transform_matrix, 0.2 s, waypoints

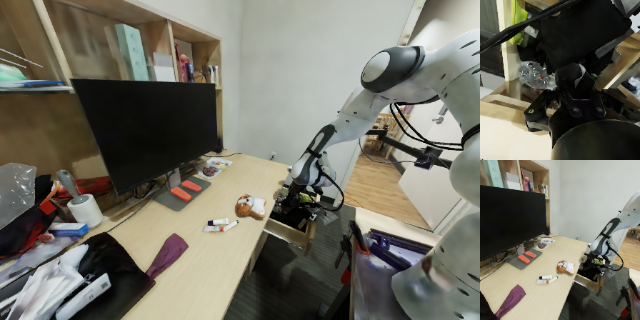R 409 -348 -76, 21 3 -98, -42 90 -6, 52. Camera 268 378 520, 49 -74 -45, -82 -57 4
matrix: -0.880 -0.424 0.214 0.409 -0.428 0.903 0.033 -0.348 -0.208 -0.063 -0.976 -0.076; gripper: 0.052

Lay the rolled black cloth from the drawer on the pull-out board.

matrix: -0.879 -0.423 0.218 0.397 -0.428 0.903 0.028 -0.343 -0.209 -0.069 -0.976 -0.038; gripper: 0.014
